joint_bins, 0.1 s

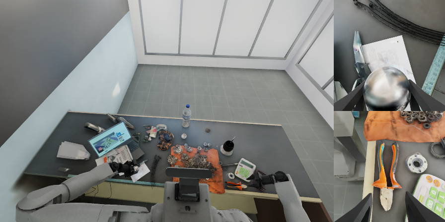R joints 46 -56 -39 103 -19 9 90, 309 -501 94, 3 71 -71, 100 -4 1, 41. L joints 5 101 -45 -121 51 6 26, 370 350 70, 27 -57 -78, -91 -42 0, 53. Camera -67 67 1247, 67 4 -74, 5 -100 -1

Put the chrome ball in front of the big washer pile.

128 128 128 128 128 128 128 121 128 124 131 123 127 136 124 35
